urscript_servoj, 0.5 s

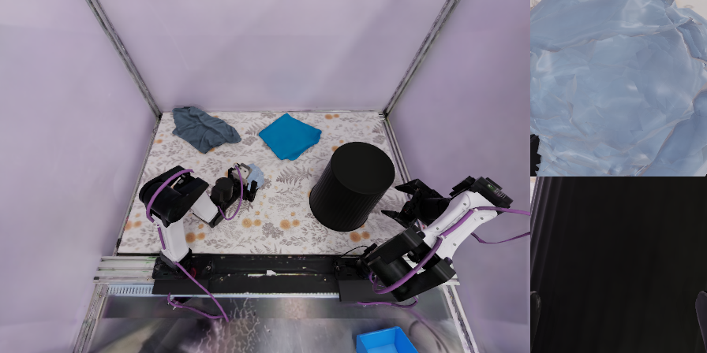R joints -57 65 60 -84 -26 68, 170 -371 199, 38 22 -90, -79 58 -19, 89. L joints -33 110 21 69 0 0, 331 91 29, 79 -52 -32, -55 -84 0, 72. Camera -121 12 859, 50 2 -87, 1 -100 -2
servoj([-0.9920, 1.1289, 1.0390, -1.4588, -0.4523, 1.1870]) # right
rq_move(0) # right
servoj([-0.5742, 1.9186, 0.3669, 1.2110, 0.0065, 0.0050]) # left
rq_move(49) # left

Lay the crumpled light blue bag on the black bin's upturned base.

servoj([-0.5849, 1.9175, 0.3972, 1.2347, 0.0065, 0.0084]) # left
rq_move(123) # left
